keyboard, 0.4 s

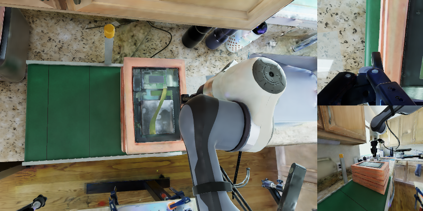R 273 639 101, 0 100 -1, -100 0 -5, 43. Camera 934, 24 96 13, 97 -24 0

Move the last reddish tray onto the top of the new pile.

> d1 r37 s32 z17
